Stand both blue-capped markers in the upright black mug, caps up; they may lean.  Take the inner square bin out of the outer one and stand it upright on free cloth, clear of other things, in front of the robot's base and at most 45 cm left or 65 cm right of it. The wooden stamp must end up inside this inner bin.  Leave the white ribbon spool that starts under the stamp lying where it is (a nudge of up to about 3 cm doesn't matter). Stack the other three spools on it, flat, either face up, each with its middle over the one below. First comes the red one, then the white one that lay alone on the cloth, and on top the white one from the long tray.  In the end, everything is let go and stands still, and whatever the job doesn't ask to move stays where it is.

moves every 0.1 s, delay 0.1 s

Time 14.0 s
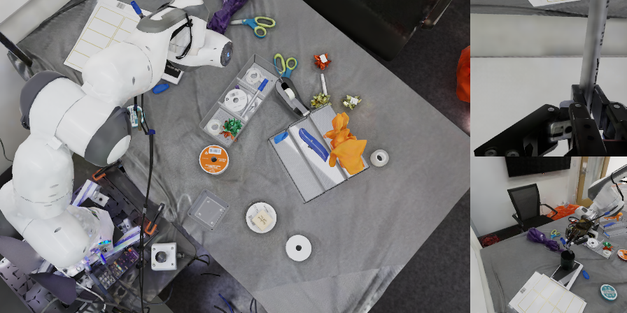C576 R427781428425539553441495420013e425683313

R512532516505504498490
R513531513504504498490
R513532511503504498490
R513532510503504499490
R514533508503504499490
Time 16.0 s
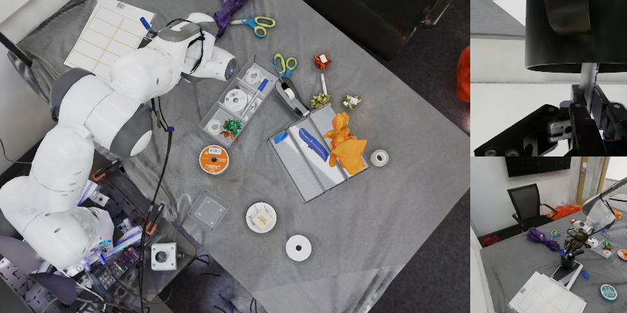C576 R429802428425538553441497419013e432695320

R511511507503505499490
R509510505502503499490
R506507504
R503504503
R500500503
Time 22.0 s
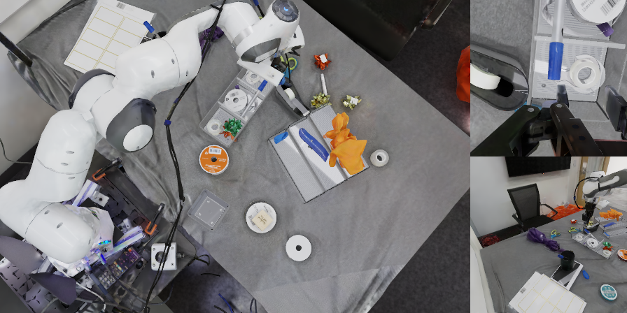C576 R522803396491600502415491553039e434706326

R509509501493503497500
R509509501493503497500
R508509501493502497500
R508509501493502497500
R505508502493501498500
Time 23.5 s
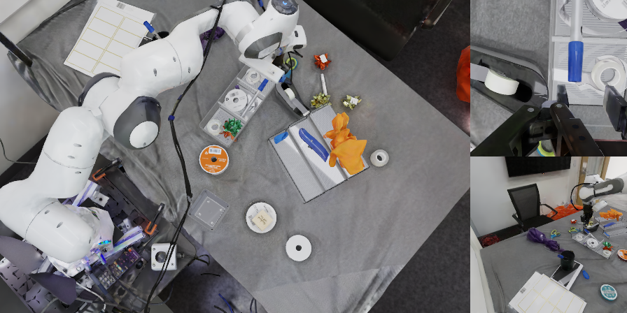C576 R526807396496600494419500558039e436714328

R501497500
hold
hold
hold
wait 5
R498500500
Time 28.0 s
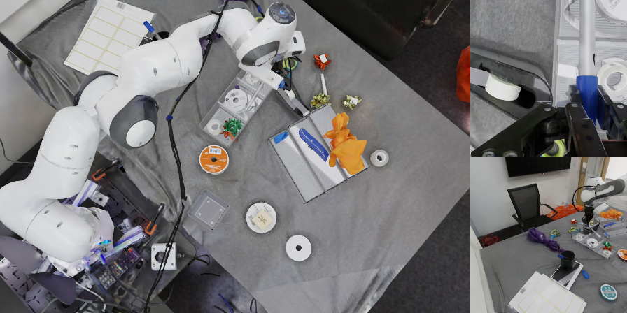C576 R526810394497600497418500558018e434711328

R495483491497500502490
R495489490496500502490
R495492490496500502490
R495492490496500502490
R496492491497500502490
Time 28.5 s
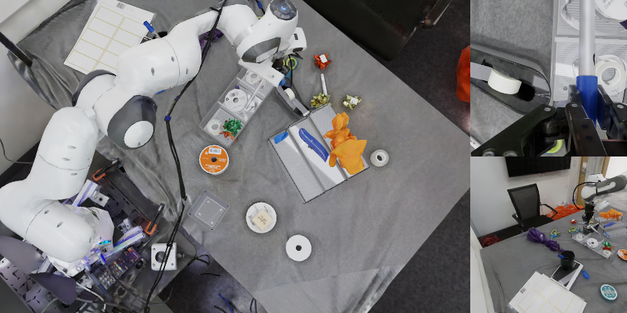C576 R526806394497600497418499558018e434709328

R496492493
R497493496
R498495498
R498499500
R498501501
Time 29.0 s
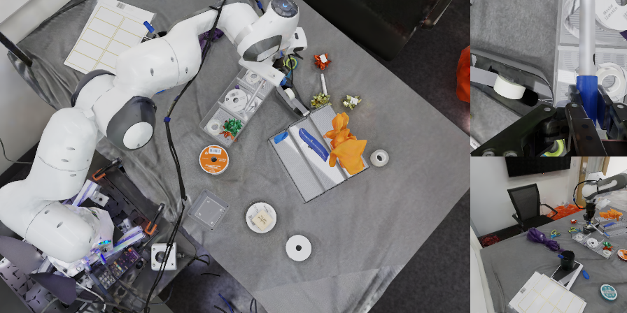C576 R525804392496600494418500557018e434708327

R498502501
R499502501
hold
hold
hold
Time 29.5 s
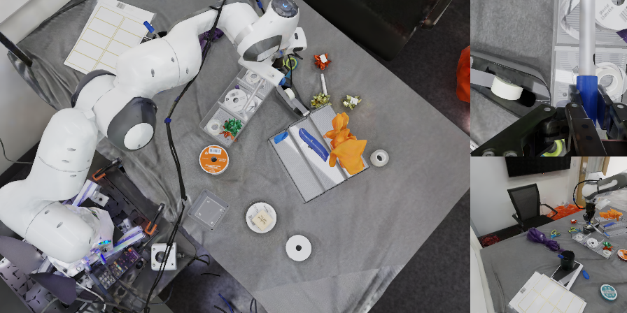C576 R525804392495600495418499558018e434707326

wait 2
R495489500502495502490
R489477501505489504490
R481468506508483507490
R473463511510479509490
R465465514511478509490
R459471517512477509490
R455478518512478508490
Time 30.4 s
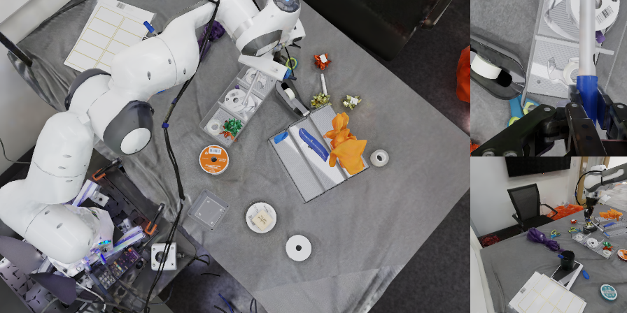C576 R519794396489599501409490541018e433701323

R452483518512479509490
R451485518513480508490
R452486518513481508490
R453485517514481507490
R455485518515482506490
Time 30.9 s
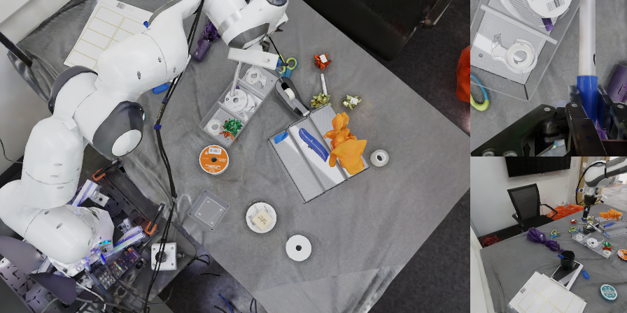C576 R502788404479597508404478515018e429693320

R456485518516482505490
R457485519516482505490
R458486519516483504490
R459486519517483503490
R460487519517484503490
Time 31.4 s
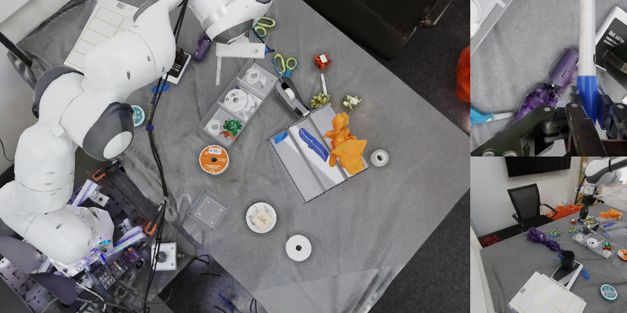C576 R485782411469594516405471489018e425687317

R460487519518484503490
R460487519518484502490
R461486519518485502490
R461486519518485502490
R462486519518486501490
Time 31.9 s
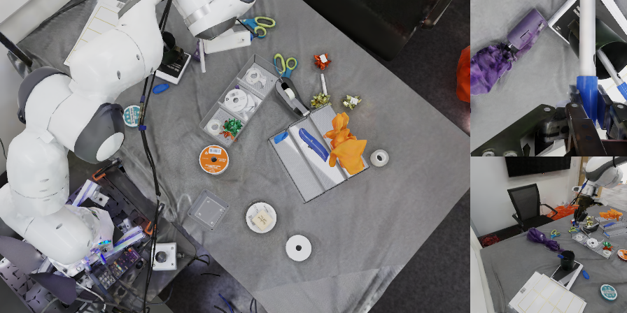C576 R469777419461589524411471464018e422682314

R463486519519486501490
R463487519519486501490
R463487519519487500490
R464487519519487500490
R465488518519488500490
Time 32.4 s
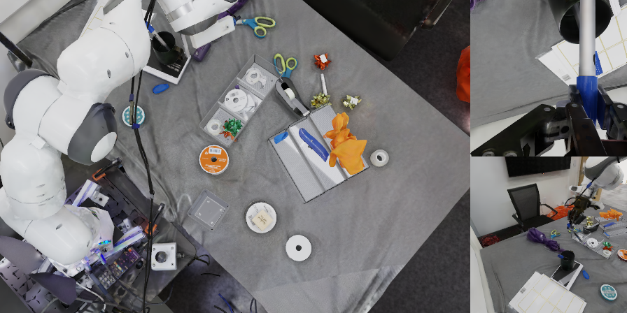C576 R452772426453582532421477443018e418678312

R467489517519489500490
R470493516519490499490
R473496516518491499490
R477501514516492499490
R480506513515493499490
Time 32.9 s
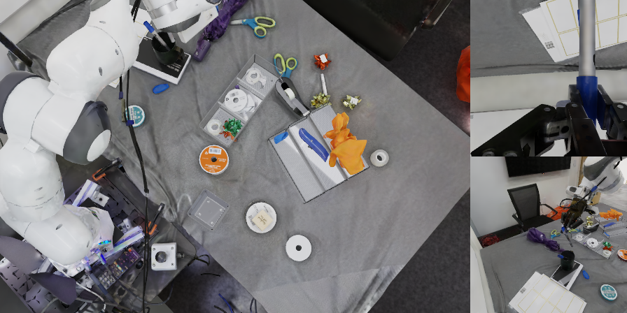C576 R437769433447575538432489427018e416676311

R489512511512496499490
R495516510510498499490
R502520508507500499490
R506523508506501499490
R509525507505502500490
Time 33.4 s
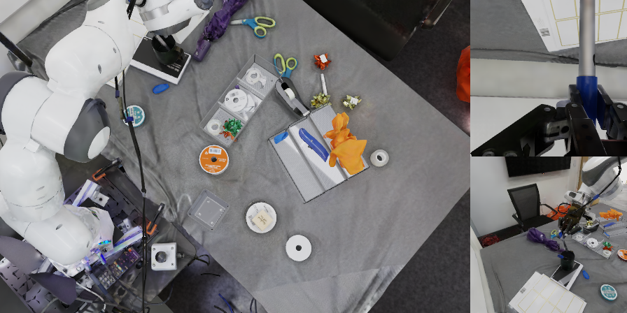C576 R431772435444572541438496422018e415676312

R509527506505502500490
R509527506505502500490
R509527505504502500490
R509527505504502500490
R509527505504503500490
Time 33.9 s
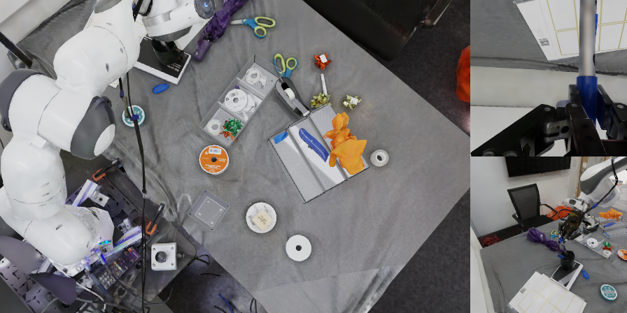C576 R431780434444572541438496421018e417679314

R509526505504503500490
R509524505504503500490
R509521505504502500490
R508516506504502499490
R508514505504502499490
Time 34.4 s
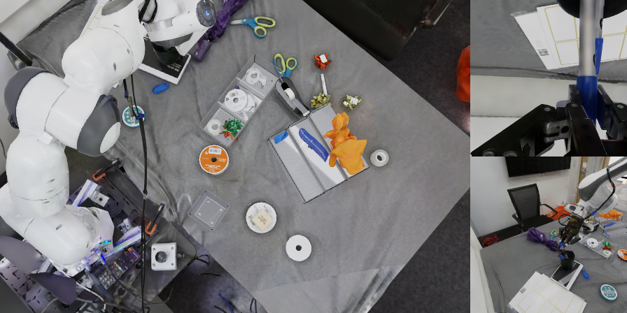C576 R431788433444572541438496422018e419681316

R508513505504503499490
R509513504504503500490
R509514503504503500490
R509514503504502500490
R509512503504502499490
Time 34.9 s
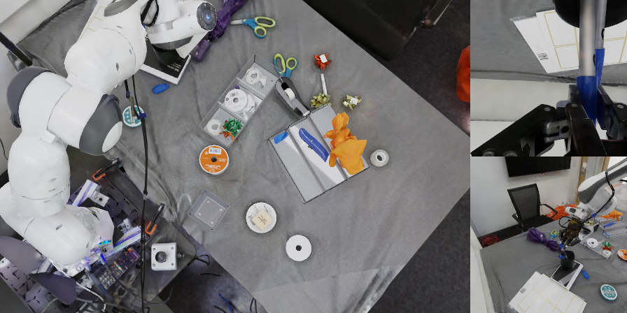C576 R431790433444572541438496422018e419682316

R509510505504502499490
R508508505504503499490
R508506506504503499490
R508506505504503499490
R508506505504502499490
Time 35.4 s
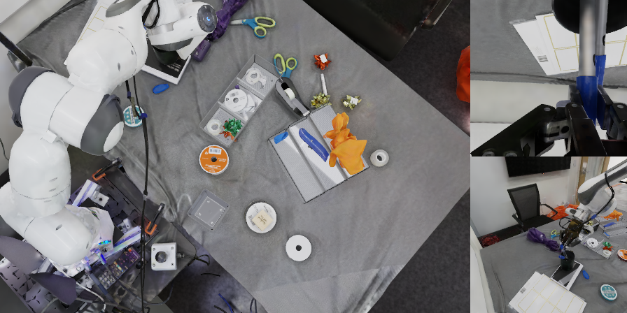C576 R431792433444572542438497422018e420682316

R507506503503502500490
R505505502
R503503502
hold
R500499502
